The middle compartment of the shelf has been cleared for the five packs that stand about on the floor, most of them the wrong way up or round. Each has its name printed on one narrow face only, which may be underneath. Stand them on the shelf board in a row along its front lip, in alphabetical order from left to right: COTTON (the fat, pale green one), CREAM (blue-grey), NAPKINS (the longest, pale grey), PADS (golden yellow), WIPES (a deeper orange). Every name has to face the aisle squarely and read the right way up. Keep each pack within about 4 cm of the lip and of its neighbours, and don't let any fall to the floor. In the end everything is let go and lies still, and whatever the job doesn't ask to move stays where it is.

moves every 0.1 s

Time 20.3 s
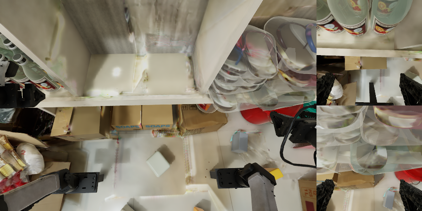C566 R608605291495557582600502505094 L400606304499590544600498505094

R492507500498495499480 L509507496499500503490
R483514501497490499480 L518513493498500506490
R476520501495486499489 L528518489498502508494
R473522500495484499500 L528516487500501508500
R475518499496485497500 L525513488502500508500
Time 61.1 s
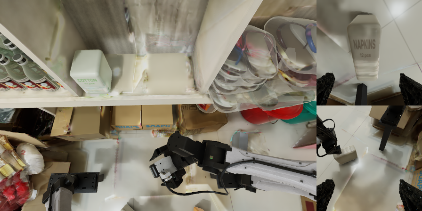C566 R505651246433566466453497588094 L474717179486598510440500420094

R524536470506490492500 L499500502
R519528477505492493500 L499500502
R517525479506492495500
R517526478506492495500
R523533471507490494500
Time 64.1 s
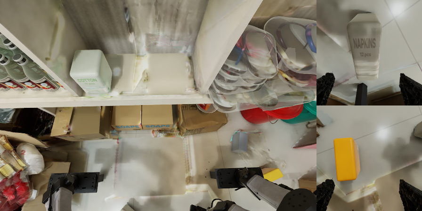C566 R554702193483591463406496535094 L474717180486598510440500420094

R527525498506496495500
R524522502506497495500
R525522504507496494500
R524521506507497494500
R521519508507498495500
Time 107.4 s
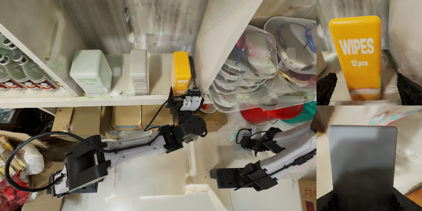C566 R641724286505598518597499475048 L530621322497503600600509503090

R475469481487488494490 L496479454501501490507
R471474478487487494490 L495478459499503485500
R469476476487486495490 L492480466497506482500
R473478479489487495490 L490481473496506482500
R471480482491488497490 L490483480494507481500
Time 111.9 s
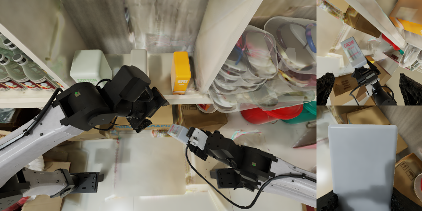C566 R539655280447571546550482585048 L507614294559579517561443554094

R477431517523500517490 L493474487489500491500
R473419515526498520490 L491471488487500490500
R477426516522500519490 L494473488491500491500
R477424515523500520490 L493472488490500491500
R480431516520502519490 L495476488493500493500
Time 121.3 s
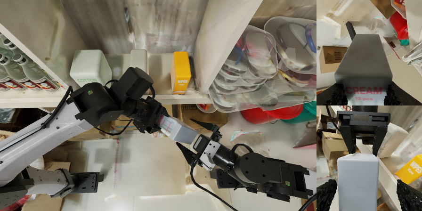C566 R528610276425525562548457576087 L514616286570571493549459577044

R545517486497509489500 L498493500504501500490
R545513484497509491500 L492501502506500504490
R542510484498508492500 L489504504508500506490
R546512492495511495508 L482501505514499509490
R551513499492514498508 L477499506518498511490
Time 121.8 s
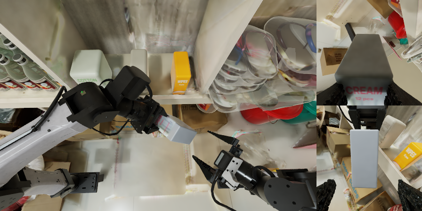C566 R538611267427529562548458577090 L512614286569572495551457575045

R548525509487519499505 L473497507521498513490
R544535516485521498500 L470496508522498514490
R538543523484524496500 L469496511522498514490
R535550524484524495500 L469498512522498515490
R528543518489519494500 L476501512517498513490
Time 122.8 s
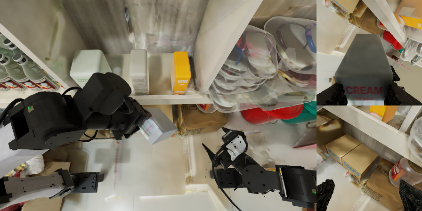C566 R556629277453547575578482560094 L497606285556580521561442554045

R519545510488513491500 L480499515517497512490
R519546510487513491500 L479496516518497512490
R518546510486514493500 L478494517520497513490
R516541509488513493500 L480495517518497512490
R515543508488513493500 L480494517519497512490
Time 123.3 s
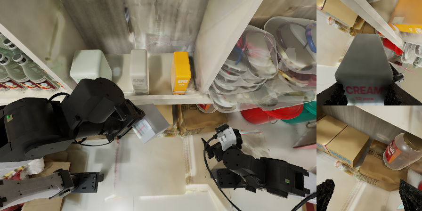C566 R562644283473561574587483546094 L492603286550580533567440544045

R516543509487513495500 L479492519520497513490
R517539509489513495500 L481494518518497512490
R520541508488513495500 L480493518519496513490
R520542508487512496500 L479492519520496513490
R521540508488512496500 L480492518519495513490
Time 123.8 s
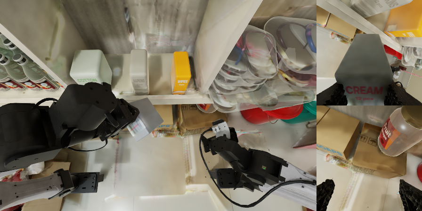C566 R566657288488571569593483533094 L488600287545578544572439533045

R523541506487512495500 L479492519519495513490
R523541504487511495500 L479492519519494514490
R525539504487511496500 L480492519519494514490
R529540501487511496500 L479492519520494514490
R531539500487510496500 L479491520520494514490
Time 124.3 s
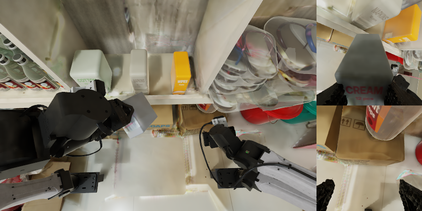C566 R576672293504582557597484516094 L483596288539573555578441523045

R532538498487509496500 L478491519520494514490
R534537495486509496500 L479494519520493515490
R535535493486509497500 L481497519520493515490
R536535492486509497500 L482499520519493516490
R539533488486510498500 L483500520519493516490
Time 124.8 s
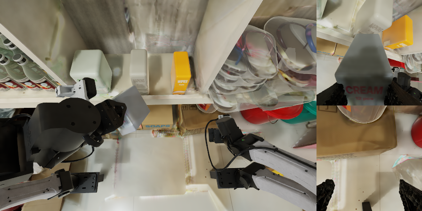C566 R589684295515588544599483500094 L479592289534567566583446513045

R540531486487510498500 L486499521520493515490
R541530484487510499500 L486499520520493515490
R527523484489505499500 L489498520518493512490
R527521482489505500500 L490496520518492511490
R531520480490507501500 L491496520519492511490
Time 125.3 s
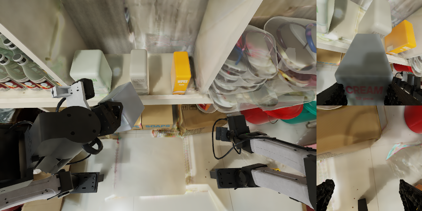C566 R601691295520591535598483489094 L476592290529563572588452507045

R540524475488511501500 L491496519520492512490
R529521475488507500500 L491497519518492511490
R525519474489505501500 L491496519518491511490
R528518473490507502500 L490495518519491511490
R536520468489511503500 L490496517520491512490
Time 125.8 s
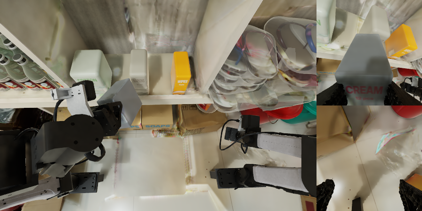C566 R618697291526593525594482471094 L475592291525556579591459500045

R523518470489507503500 L490496516517491511490
R519516470490506504500 L490495517518491511490
R521516470492507505500 L490495517519490511490
R528518465491511506500 L489497516520490513490
R517515471492507506500 L490497515517490511490
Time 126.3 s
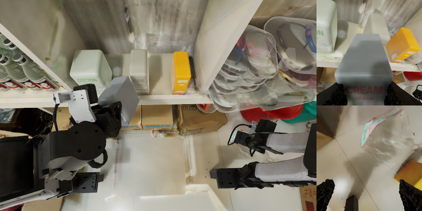C566 R631702283527595514588482455094 L474592293521548585594467495045

R514513474494506506500 L489496515517490511490
R519512475496507506500 L489496514518489511490
R526514469496511507500 L488497513519489513490
R516511477497507506500 L489497513517489511490
R514511478499505506500 L488496513517488511490
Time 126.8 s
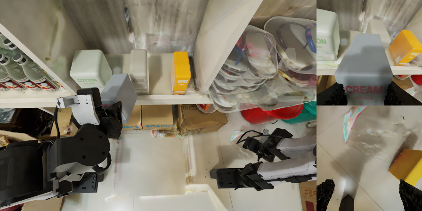C566 R642705274526596509580483442094 L474592294518541589597476492045

R515512475500506507500 L487496513518487511490
R521515468500511508500 L486498512519487512490
R513512477500507507500 L487498511516487511490
R510511479502505507500 L486497510515487511490
R510512474504506507500 L486497510516486511490
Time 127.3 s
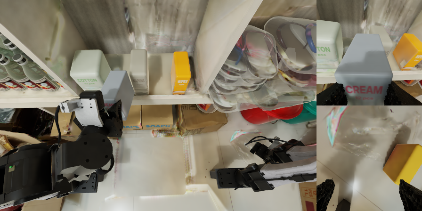C566 R652708265526596508571487431094 L473593295513533594598484491045

R514514467505510507500 L486502509516486513490
R508513474504507506500 L486502508514486512490
R507512477505505505500 L486502508513487511490
R507512474506505505500 L485503508512486510490
R509513469507508505500 L485508507511487511490
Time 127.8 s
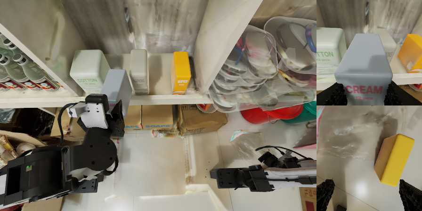C566 R661711252527596510559492419094 L473595296509526596600494493045

R506512475507506504500 L485508506510487510490
R500511481506504505500 L486505505509487508490
R495511485506503505500 L486501505508488507490
R493510486505504505500 L486500505508488506490
R491510488505504506500 L487501504507488506490
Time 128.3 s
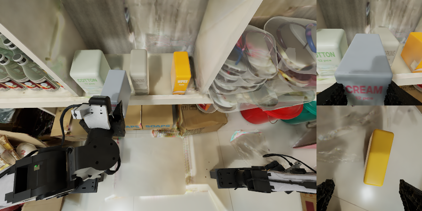C566 R666713242530595511549494413094 L473596297507525597600497494045

R490510492504503506500 L486501504507488505490
R491509494504502506500 L486501504507488505490
R489509495504501506500 L488502504506489505490
R489509495504502506500 L490501503506491505490
R488509495504502506500 L491500503505492504490
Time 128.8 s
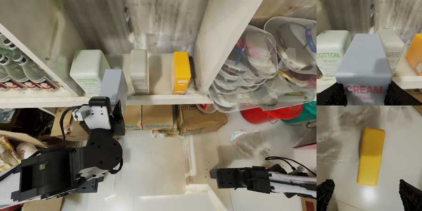C566 R668714238531594511545495411094 L471597297501521598600500499045

R488509496504502506500 L492499502504494503490
R488508499504501506500 L494497502503495502490
R488508502504500506500 L495497501502497501490
R487508504504499506500 L497499500
R486508504504499507500
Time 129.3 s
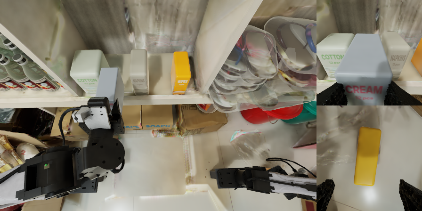C566 R668715237532594511544495410094 L469596298496518598600501504045

R486508504504499507500
R486507503504499507500
R485507503503499507500
R486506504502499506500
R489504503502500505500
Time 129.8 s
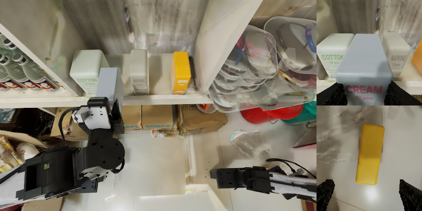C566 R666716237529595513544499410094 L469596298496518598600501504045

R493502502501500503500
R496501501
hold
hold
hold
R507506499500506499500 L505498510500503499490
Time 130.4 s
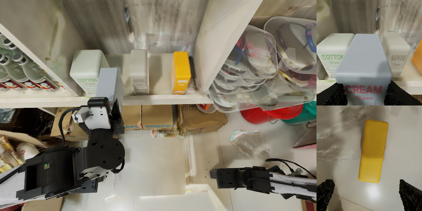C566 R665717238527595514544501410094 L469596298496518598600502504045

R514512498499513497500 L511495520502506498490
R517519498499513497500 L511495533503506497490
R522519497498512495500 L509493543504506495490
R525515497497509493500 L510491542504506494490
R525516498497506493500 L512493542504506495490
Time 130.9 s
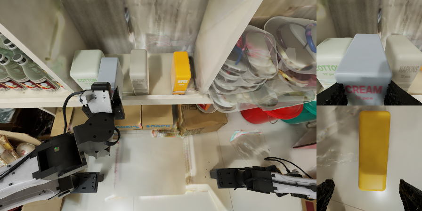C566 R666725238525596514534505406094 L468597311495516599600504505045

R523520499497504494500 L513496543504507495490
R522524500497503495500 L511498546504506495490
R519528501496502496500 L508508541504505494490
R518529501496501497500 L508515534504504493490
R516521500496501496500 L509512523504505493490
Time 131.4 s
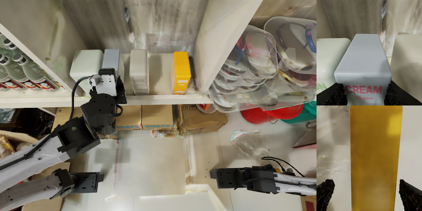C566 R669737240524596514534505406094 L466605325492517598600506507045

R514509498497502496500 L510511514504505493490
R512500497497502495500 L509508508505505492490
R512498497497502495500 L508508506505504492490
R511498497497502495500 L508505507504504493490
R510498497497502496500 L508502507504504493490
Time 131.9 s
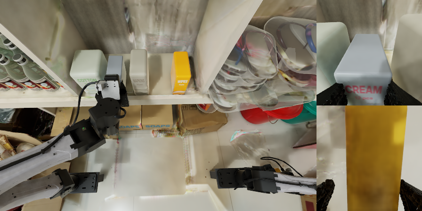C566 R670739240525596514534505406094 L466614326493517598600506506045

R509499497497502496500 L508499506504504493490
R507499498497502497500 L507499506503503494490
R505499499498501498500 L507500506503503495490
R502500499 L507501506502503495490
L506502506502503495490
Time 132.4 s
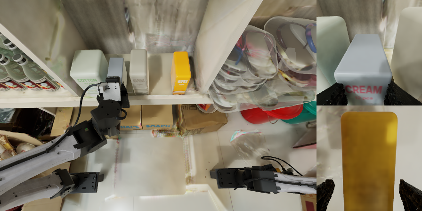C566 R672738240528595511533502406094 L466616326493517598600506506045

L506503506502503496490
L506503505502504496490
L506502505501504497490
L506502505501503497490
L506502506500503498490
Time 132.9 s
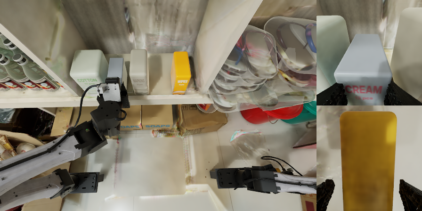C566 R672738239528595511533501405094 L466616326493516598600504506045

L506502506500503498490
L506502505500504498490
L506501505500504498490
L505501503500503498490
L505501502
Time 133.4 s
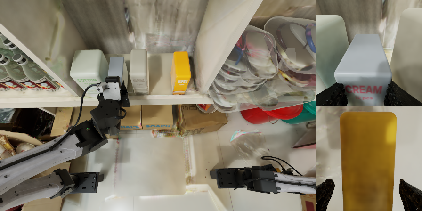C566 R672738239528595511533501405094 L467617327494516599600502505045

L504501501
L503500500
L502500500
hold
hold
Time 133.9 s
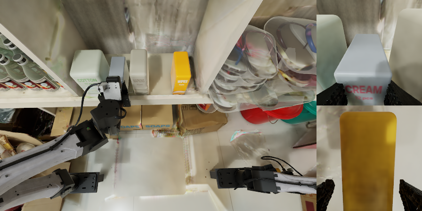C566 R672738239528595511533501405094 L468617328496516599600502504045

hold
hold
R500500500500500500460 L500500499500500500526
R499500500500500500460 L500500499500500501526
R499500500500500500460 L500500499500500501523
R499500500500500500460
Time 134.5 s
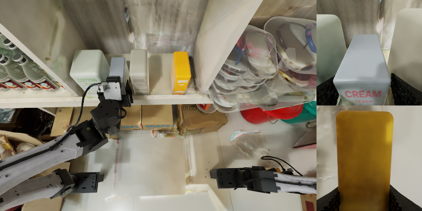C566 R672738239528596510532501405045 L468617328497516599600501503070

R500500501500500500460
R500500501500500500460
R500500501500500500460
R500500500500500500460
R500500500500500500460
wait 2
R493487501500500503490 L497500491499498501500
R486473502501500506490 L494501481499497501500
R487473501501500506490 L493501482499496501500
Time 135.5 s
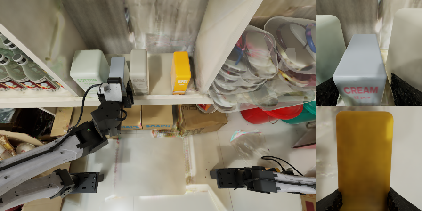C566 R671738239526596510532502405042 L469617327497515599600502503070

R489462503501500506490 L490501477498495501500
R491458505501500506490 L487502475498494502500
R490453506501499505490 L487504472497494503500
R481457512501498509490 L489503465498496503525
R470464518501497514490 L491502460498497503525
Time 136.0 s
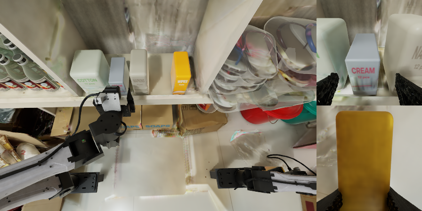C566 R667724241519598511533505406042 L469614317497515599600502503082

R462472520501497517490 L491503458499497504512
R456476520501497519490 L499506460499501505500
R457479517501498519490 L506511464498504507500
R458479517501498518490 L513515465498508509500
R467482513501499514490 L508513474498505508500
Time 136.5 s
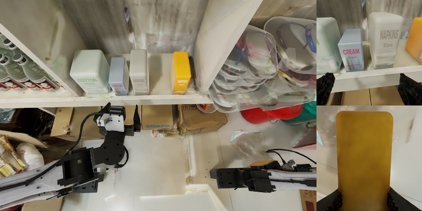C566 R654717249497599513538513408042 L477614300508515598599505491094

R467481514501499514490 L510516478499506508500
R465479516501499515490 L514518480499508509500
R460477519502498518490 L522522477500511510500
R467480515502499514490 L517518484500508508500
R466479515503500515490 L523520486500509508500
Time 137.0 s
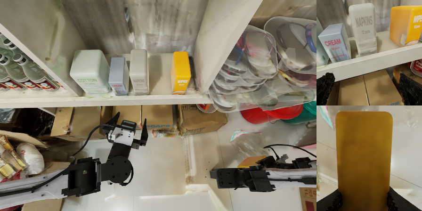C566 R645713253483598511540517410042 L484618292519517597597512479094

R466478517503500516490 L528520487500511507500
R462475521503499518490 L537524484500515508500
R468477518503500516490 L529521487500513507500
R468475518503500517490 L530521487500514507500
R467474519503500518490 L533521486501515506500
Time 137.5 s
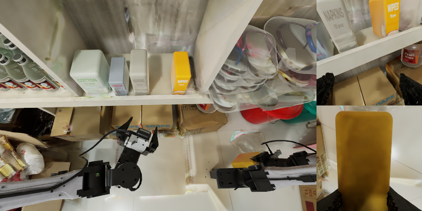C566 R636710258470595511540523411042 L494624288530518594592520467094

R463471522503499520490 L540526483501517508500
R467474517503501517490 L531522486501514506500
R464472516502501519490 L530520486501514506500
R461470516501501520490 L532519485502515505500
R457467519501500523490 L538525482502517506500
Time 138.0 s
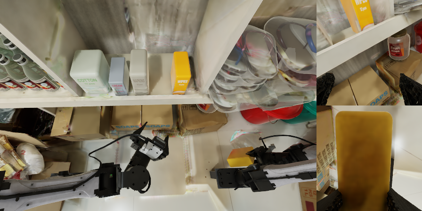C566 R629706264457590510541529414042 L506632284543520588584528453094

R463470514501501520490 L530520485501514505500
R461468512500502521490 L530518485502515504500
R457466511500501523490 L533516485502516503500
R452463513500500526490 L539522482503518504500
R449459513499500528490 L542525480503520505500
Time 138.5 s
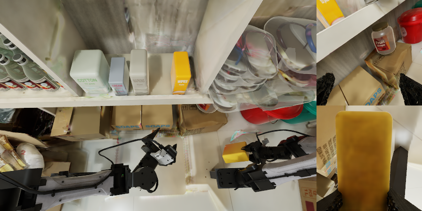C566 R620702270445583509542536417042 L516643279555523580571537440094

R448457511498500529490 L545521479504521503500
R446455509497500530490 L546516479504521500500
R445453506496501531490 L546516479504521499500
R445451504495502532490 L545518479505521499500
R446449503494502532490 L544519479505521499500
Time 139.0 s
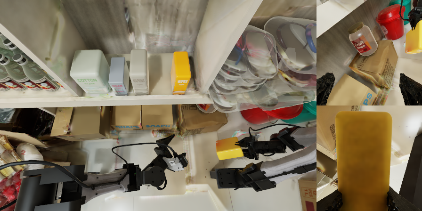C566 R606694275428569505539546420042 L531657273571526565551545427094

R447447503494502532490 L542520479505521499500
R450446502494502531490 L539519480505521499500
R454447501493502530490 L536517482505519498500
R461451500493503527490 L530512484504516497500
R466456499493503524490 L524509487504513497500
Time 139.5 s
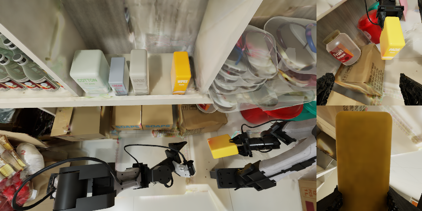C566 R595686277416555500534553422042 L543667267583526550532551420094

R470459498492503521490 L520507490503511497500
R473462497492502520490 L518507493502509497500
R475463496491502519490 L515507495502508497500
R477464495491503518490 L512507496501507497500
R479465496491503517490 L511506498501506498500
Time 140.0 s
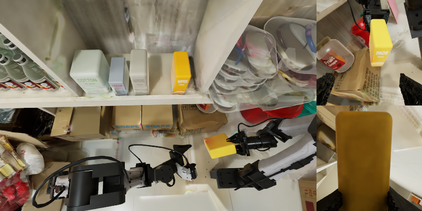C566 R591683277413549498533555423042 L547671264587524543525553419094

R479465496491503516490 L511505499501505498500
R479465496491503516490 L511505500501504498500
R480465496491503516490 L510506499500504498500
R482466495491504516490 L507506500500503498500
R483467495491504515490 L505503501500503498500
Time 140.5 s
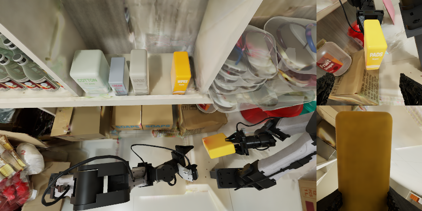C566 R589682277412547496533556424042 L549673263589524540522555419094

R484468495490504514490 L504501502500502498500
R485469495490504514490 L504500502499502498500
R485469495490504514490 L504501502
R485469495490504514490 L504501502
R486471494490504513490 L503501502
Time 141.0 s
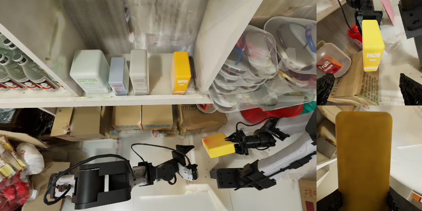C566 R588680278410544497530556423042 L550673263589523539521554419094

R488474493491503511490 L502501501
R491478493491502509490
R492482492492501508490
R494485492493500506490
R496489493494500504490
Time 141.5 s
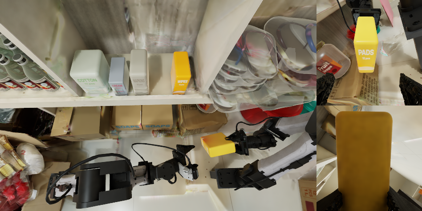C566 R586676277407537498524555420042 L550673263590522538521554418094

R497492495495499503490
R498495496497499501490
R499498497
hold
hold
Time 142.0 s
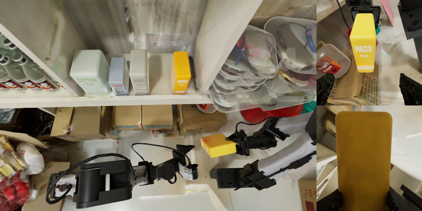C566 R585674276406534497522553418042 L550673263590522538521554418094

hold
L509504506
L518507512500501501500
L525510516
L526514516500501504500
L526519512500501506500
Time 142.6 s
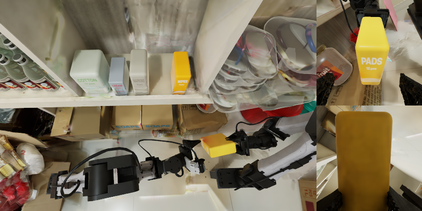C566 R585674276406535497523553418042 L560672270590517539525553419094

L524522508499502507500
L519523505499502508500
L512521503499502508500
L509518503500501507500
L508515502500501506500
